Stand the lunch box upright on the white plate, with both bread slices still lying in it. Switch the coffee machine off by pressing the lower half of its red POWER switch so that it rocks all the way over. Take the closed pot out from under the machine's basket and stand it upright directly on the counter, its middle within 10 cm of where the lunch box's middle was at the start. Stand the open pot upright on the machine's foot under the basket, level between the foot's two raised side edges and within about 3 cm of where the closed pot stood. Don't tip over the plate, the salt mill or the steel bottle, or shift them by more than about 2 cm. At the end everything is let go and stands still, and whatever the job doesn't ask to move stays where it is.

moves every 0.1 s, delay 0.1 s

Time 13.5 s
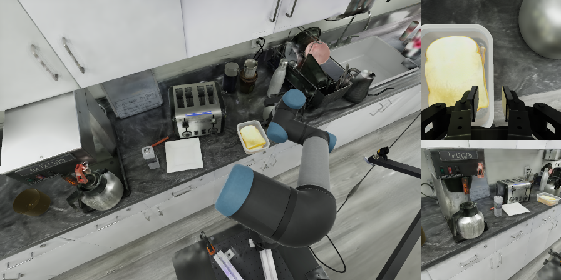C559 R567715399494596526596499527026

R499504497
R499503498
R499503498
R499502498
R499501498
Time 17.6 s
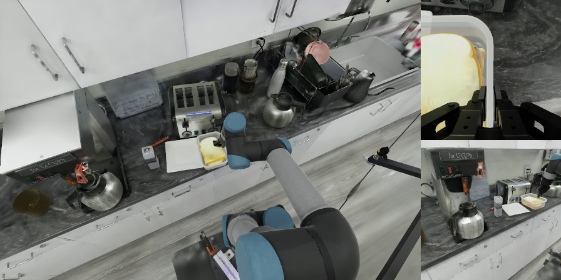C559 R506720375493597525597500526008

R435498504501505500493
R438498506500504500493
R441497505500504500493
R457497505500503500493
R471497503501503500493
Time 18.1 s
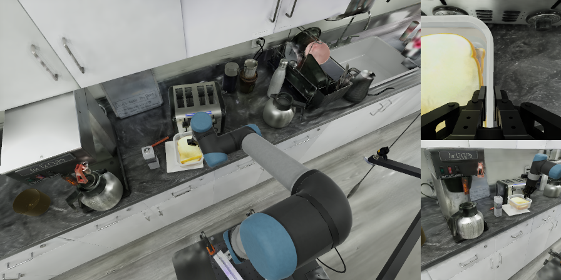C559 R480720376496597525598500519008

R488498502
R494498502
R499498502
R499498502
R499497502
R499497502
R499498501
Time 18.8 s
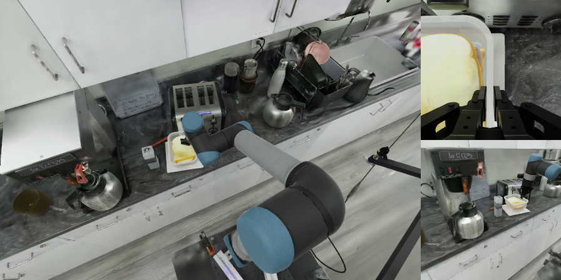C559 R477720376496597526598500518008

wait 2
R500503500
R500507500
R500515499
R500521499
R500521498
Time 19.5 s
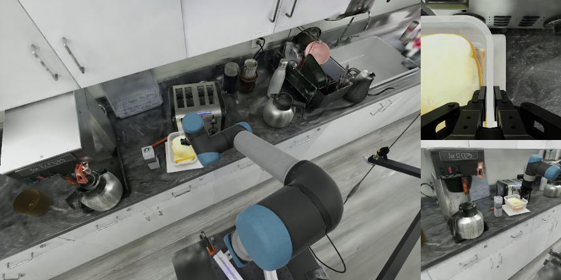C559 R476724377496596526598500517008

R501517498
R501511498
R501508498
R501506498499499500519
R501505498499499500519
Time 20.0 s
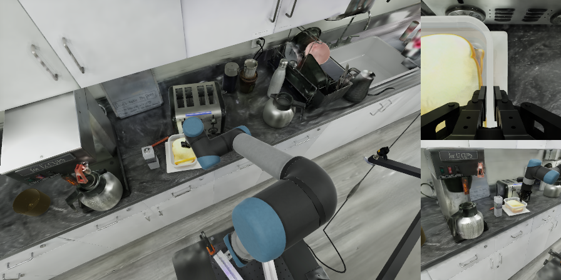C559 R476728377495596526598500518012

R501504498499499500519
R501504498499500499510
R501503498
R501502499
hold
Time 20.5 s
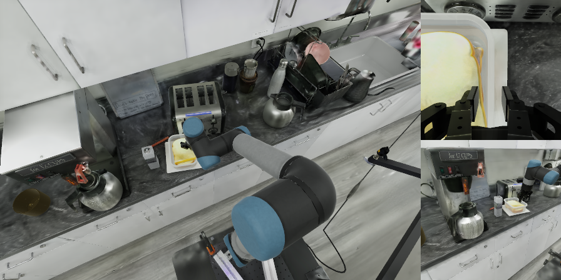C559 R476729376496597525598500518026

hold
R501494498
R501487496
R497473490501500501500
R493463485502499501500
R478458473506498502496
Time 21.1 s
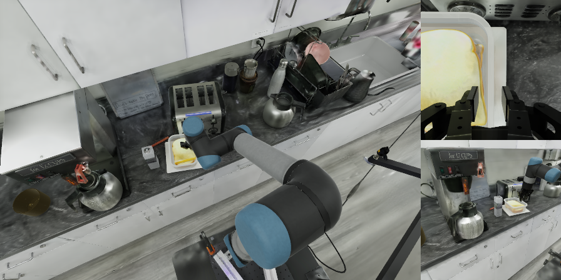C559 R476722373495597526598500518026

R466459464508496502500
R455460456511495503492
R453460455511495503500
R451461454511495503493
R450462454511495503500
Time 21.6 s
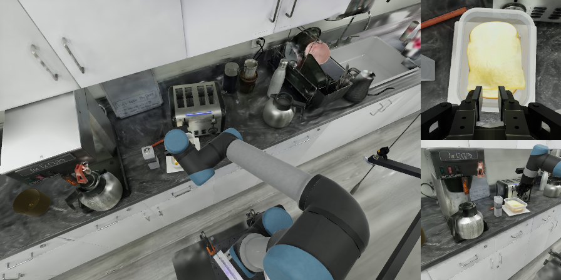C559 R456703352489591540597500526017

R450463453510494503494
R449465453510495503500
R448468453509495503494
R447470453509495503500
R446472452508494503495
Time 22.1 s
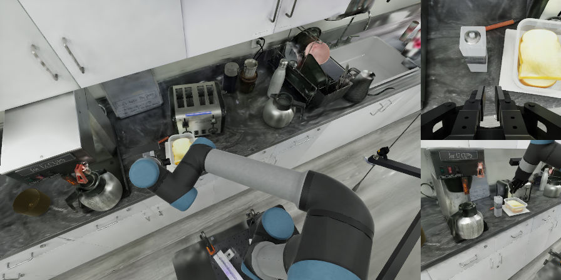C559 R433689330481584551594500534009

R446472452508494503500
R445474452508495503500
R445474452508495504500
R445475452507495504500
R445474452507494503500
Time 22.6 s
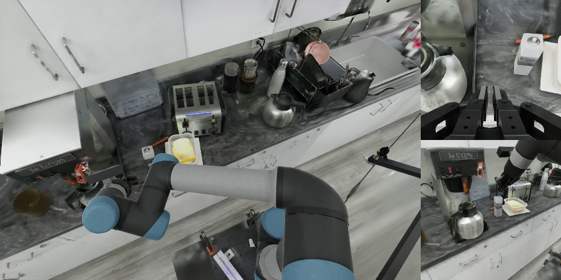C559 R412679311473576558591501541007

R445475453507495503494
R445475455508495503494
R447476466509497504493
R448477476510498504500
R451478495511501505500
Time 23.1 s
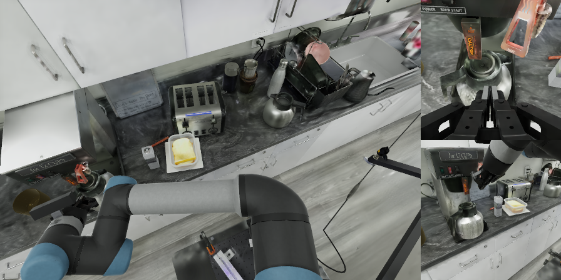C559 R388668293465567566588500547001

R452479505511503505500
R457481516511504506499
R460483518511504506499
R471488516508503504499
R479491511506503503499
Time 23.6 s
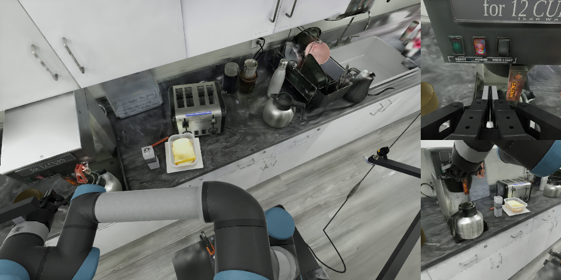C559 R369661298464552578591500542001

R491495505
R496498503
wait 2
R499499502
R498499505
R496499510
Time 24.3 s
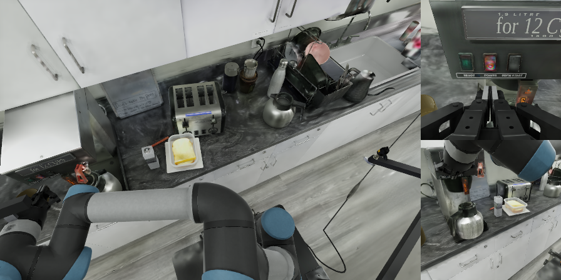C559 R367659300464550579591500541001

R494498513
R494498512
R495499509
R497500506
R498499504
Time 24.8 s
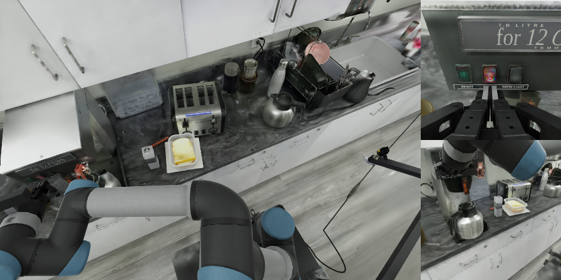C559 R365659304464550579591500541001

R498499503
R498499503
R498499503
R498499502
R499499501
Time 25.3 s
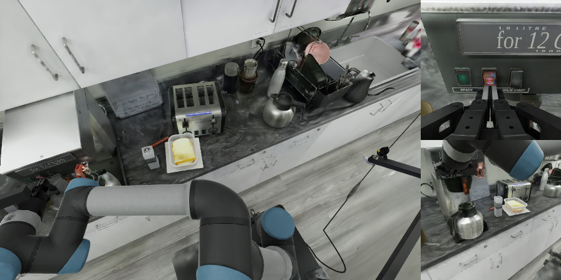C559 R365659305464550579591500541001

hold
hold
hold
hold
hold
hold
hold
hold
hold
R499500501
hold
hold
hold
hold
hold
R500500501
R500500502
hold
hold
hold
hold
hold
hold
hold
hold
hold
hold
hold
hold
hold
R501500500
R501499499
hold
hold
R501498500
R500498501
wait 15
R501498499
R502498497
R502497497
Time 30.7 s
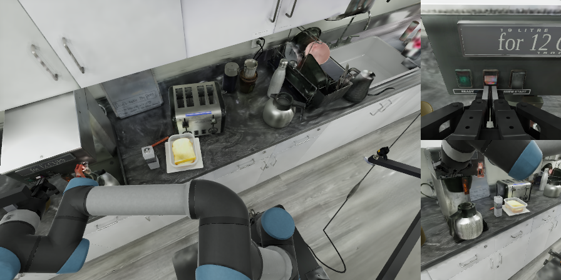C559 R364659305464550579591500541001

R502497498
R501498500
R500498500
R500498501
R500498501
R500499502
R499499502
R500498502
R500498502
R500500500
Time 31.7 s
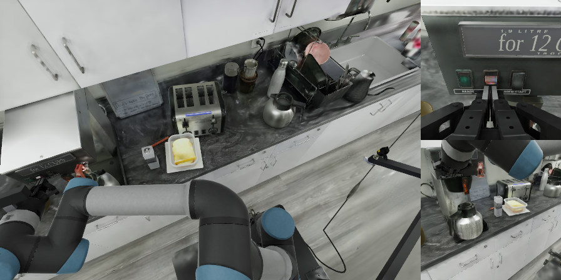C559 R364659305464550579591499541001

R500500500
R501502498
R503499494
R503500494
R503500495
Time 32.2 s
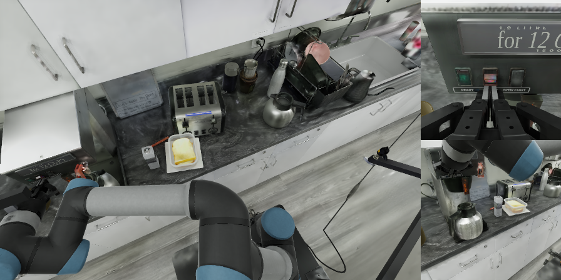C559 R365659304464549579591500541001

R501500498
R501500498
R504500492
R506500486
R510509478499497499499
R512518474499495498499
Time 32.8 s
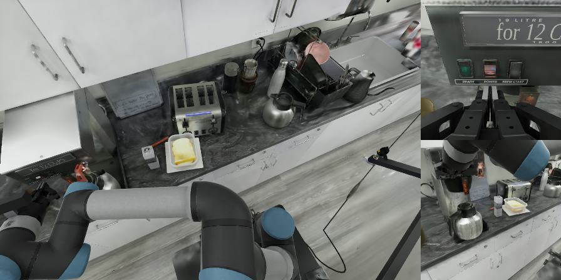C559 R366660300464550579591500541001

R511543478498488498514
R508561485497484498509
R506576491496480497517
R506576493495480497506
R502573495494481503513
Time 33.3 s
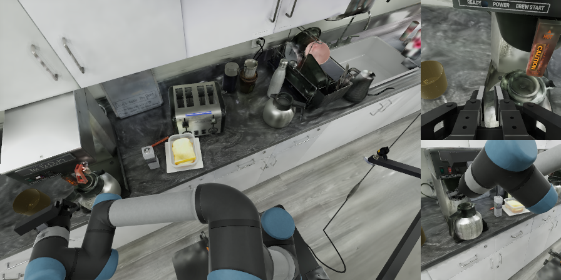C559 R370686293449555566579499562017

R498571496492483508506
R495556497492489512506
R494543499492492511500
R496523500495497507500
R499513500498498502500
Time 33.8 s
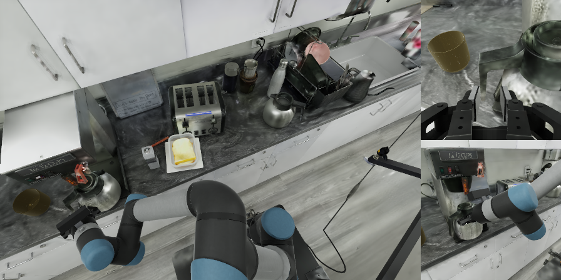C559 R368708292430552549565518574024

R501504500
R501504500
R501503499
R501503499
R500502499
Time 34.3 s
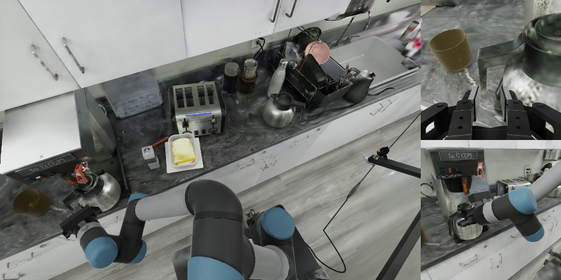C559 R368709292430552549565518574024

R500502500
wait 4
R497502501
R494503502
R485506504
R478508506500501500500
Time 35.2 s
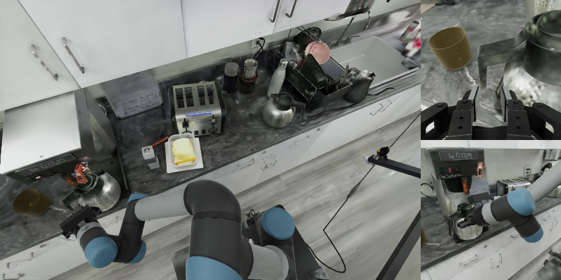C559 R367711293430552549565518574024

R473511510
R474512512
R476513515
R478513515
R483511513
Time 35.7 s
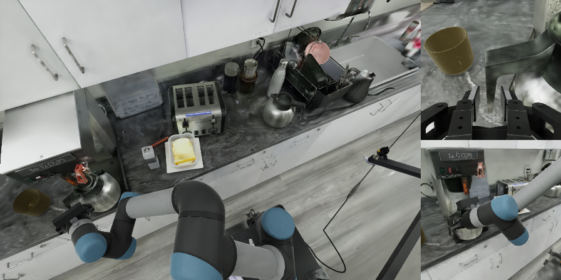C559 R355717297431553549565517574024

R487508510
R493503506
R495501504
R498499502500501501476
R499499503500501501476
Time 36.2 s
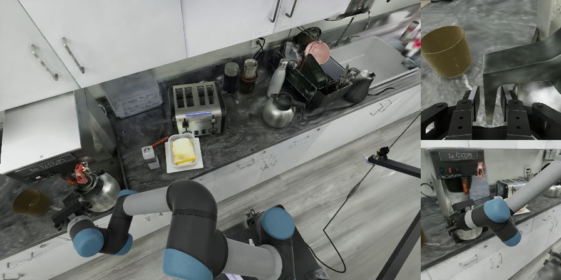C559 R352719300431553549566517574024

R500498502500500501476
R499498501500500501489
R500498501500500500489
R500498501500500500489
hold
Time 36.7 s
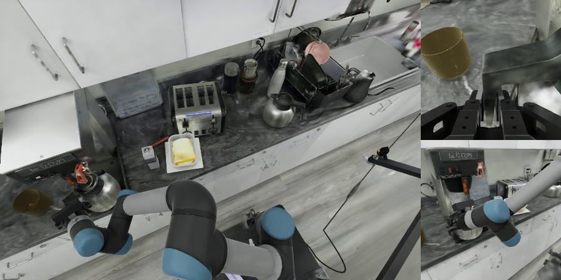C559 R352719300431553549566518573011

hold
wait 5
R500495500
R500491500
R509490489
R517491477
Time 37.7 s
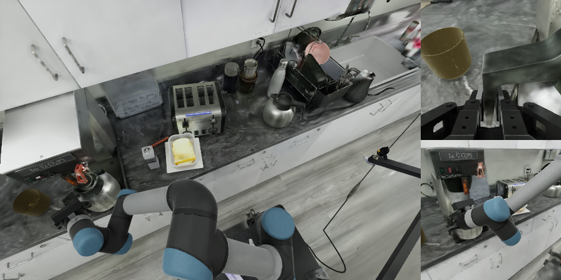C559 R353718300431553549566518573011

R532489465500501501490
R539484461
R550472465500504501490
R554462470500506501490
R558455479500507501490
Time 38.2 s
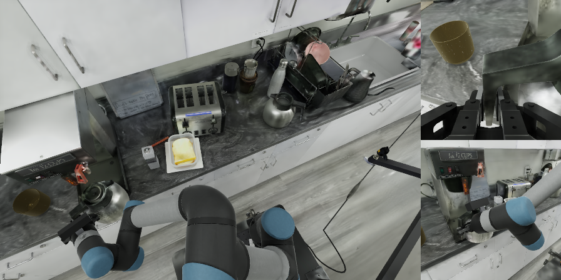C559 R372710285433553552569518570011

R557455484500505501490
R556457497500503500490
R555458506500502500490
R553459520
R552460529
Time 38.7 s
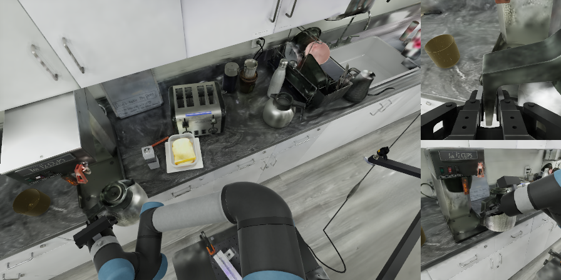C559 R397691285436553556573518566011

R552464538500499500490
R553469540
R554476542
R555482543
R557490545
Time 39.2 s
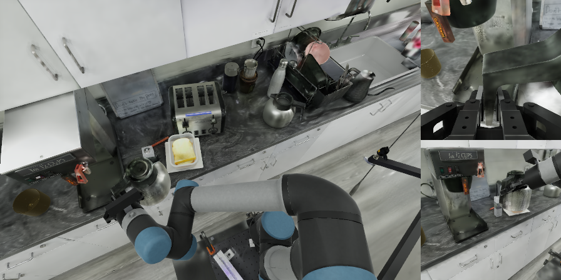C559 R421678304435553555572518567011

R558496546
R558500547
R558501547500501501490
R558502547500502501490
R559503547
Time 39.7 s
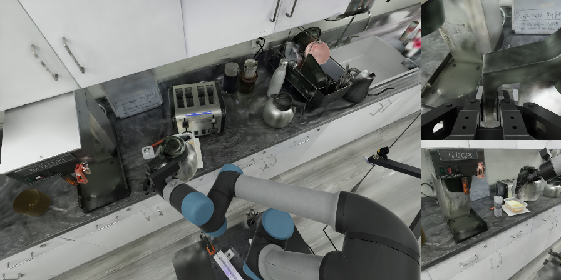C559 R447678325436552556573519566011

R558505546501503500490
R559507546501503500490
R558511544501504500490
R558514544500504500490
R557517542500505500490
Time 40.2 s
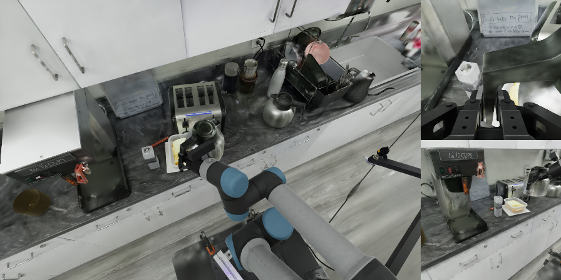C559 R476683348439552560576519562011

R557519541500505500490
R558521540500506500490
R558522541500506500490
R559522541501506500490
R559522541501506500490
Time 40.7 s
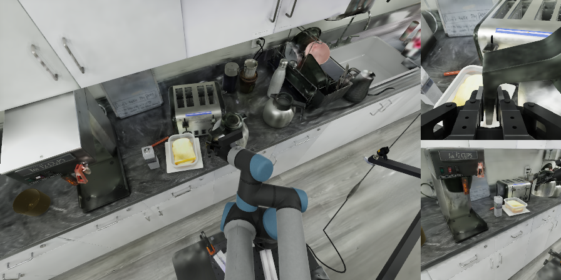C559 R500692365445553565582519555011

R556524540501504500490
R553526539
R544530535500497500490
R538533531500494501490
R528535525500491501490
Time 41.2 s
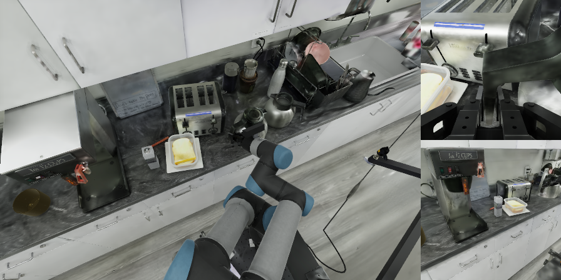C559 R522705382445552565582518554011

R524534523500489501490
R515524516500491500490
R511515512501493500490
R504504506
R503500504
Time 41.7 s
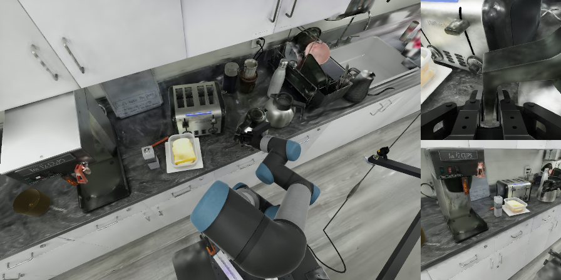C559 R529716388437552558575519564011

R501497502
R501497502
R500497502
R500497502
R500498502
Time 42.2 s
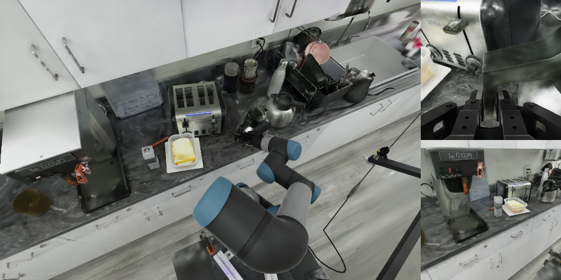C559 R529716389437552558575519564011

hold
hold
hold
hold
R500505500
R500510500
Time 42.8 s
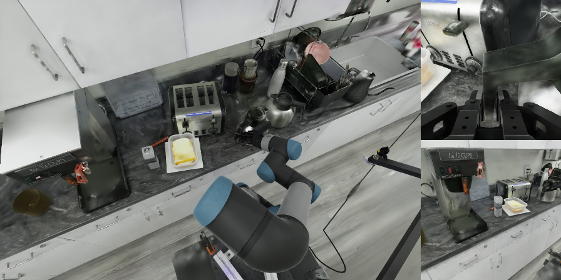C559 R529716389437552558575518564011

R499515499
R499516499
R499512499
R499508499
R499504499499500500514
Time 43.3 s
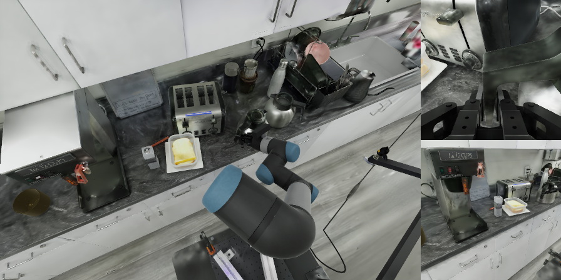C559 R529721389437552558575518564011

R499504499499500500511
R499502499499500500511
R499502499
R499502498
R499503498
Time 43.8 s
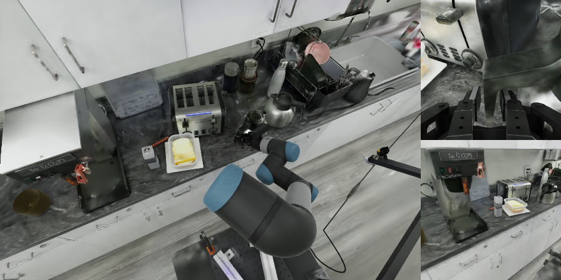C559 R529721389438552558575518564022

R499502498
R500502499
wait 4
R502498497
R505496495
R511491490
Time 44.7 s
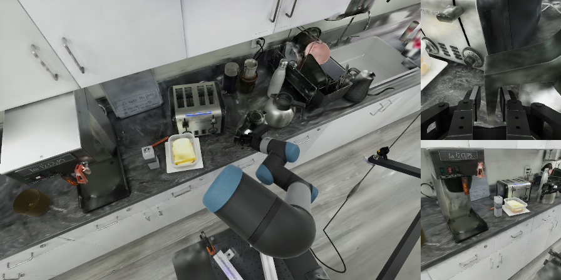C559 R530721388437552558575519564022

R515487488
R522485486500503498500
R526486487499506496500
R537491489496514491500
R545494491494519487500
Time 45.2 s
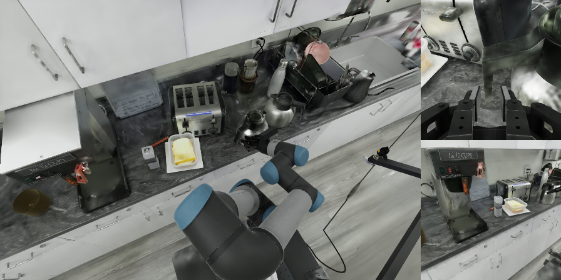C559 R541716382447558562582516555022

R554498494492526485500
R556499496491528485500
R559500504492529487500
R561499511494528490500
R563498522497528494500
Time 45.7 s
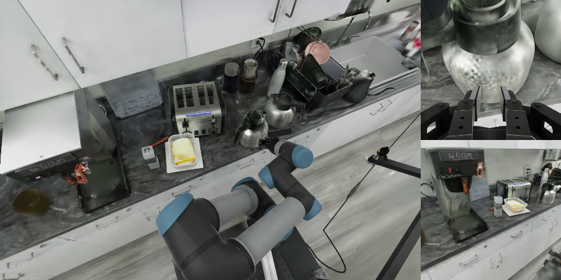C559 R565716382486572568598502518022

R564497528499528497500
R564495536502526497500
R562494539504524495500
R556492543507520490500
R551491545509518486500
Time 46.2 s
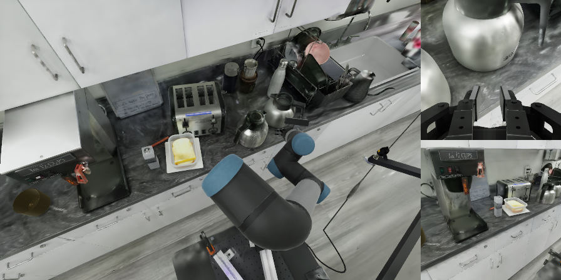C559 R595714400523568570597493475022

R544490544510515482505
R539490542509513481505
R527492531507509485506
R518494522505505490500
R508497510503502496500
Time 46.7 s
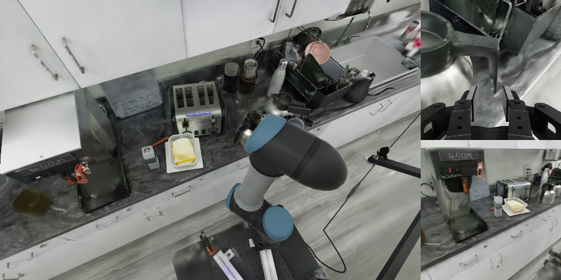C559 R608711414547553571588476459028

R503498505
hold
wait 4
R504502506
R507506510
R514513519500499500500
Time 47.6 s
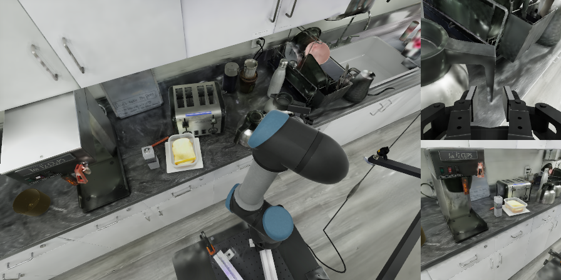C559 R610712416548551571588476458028

R518517525500498500500
R520518527
R517517524
R512512517
R509509512
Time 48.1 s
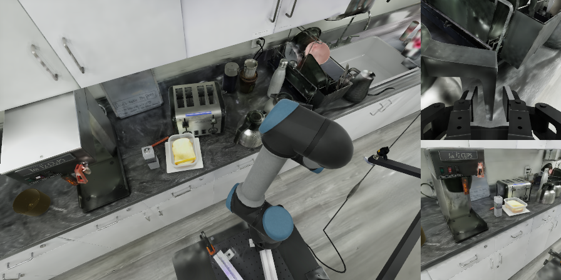C559 R617719427547551572588476460028

R505505506
R503503504
R501501502500500500472
R500501502500500500472
R500502501499500500472
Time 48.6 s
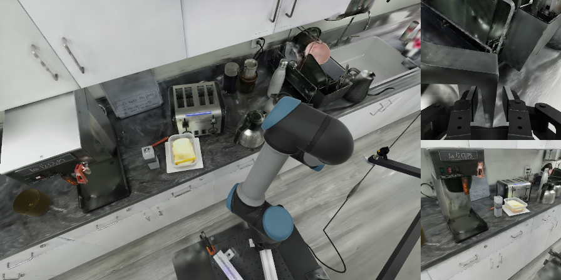C559 R618720429547551572588476460013

R500501501499500500487
R500501500500500500487
R500501500500500500487
hold
hold
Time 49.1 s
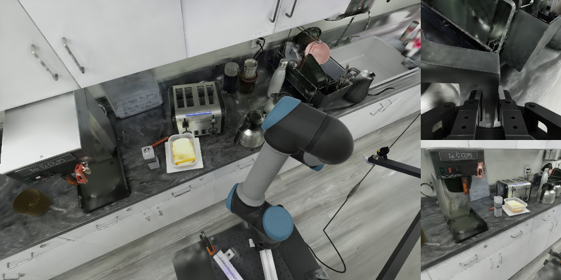C559 R618720429547551572588475460013

hold
R500495500
R500488500
R498470500
R497454500
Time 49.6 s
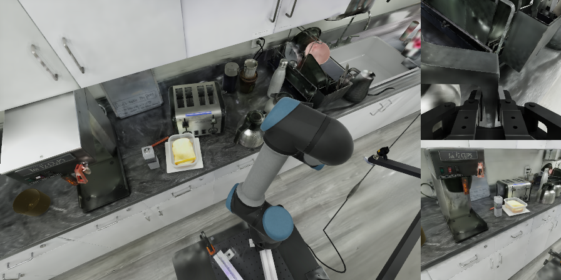C559 R618717429547552571588476460013

R492434501501502500490
R489425502501503500490
R484419501502504499490
R483420500502504499490
R475428495502503499490
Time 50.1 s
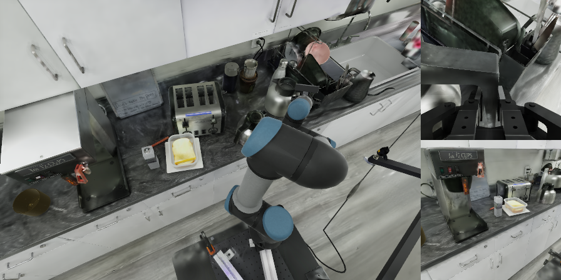C559 R612688429550553569587476456013

R468436490
R457450482
R450458477
R440470471
R435477467
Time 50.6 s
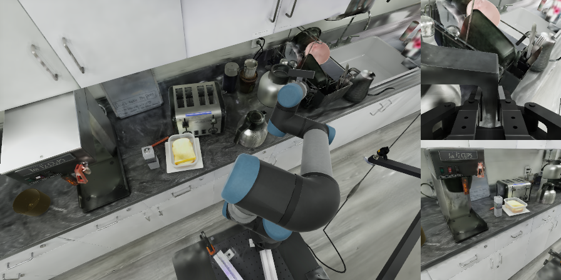C559 R590667419551552569586475455013

R432483464
R432484463
R431484463
R431484463501499500490
R431485463
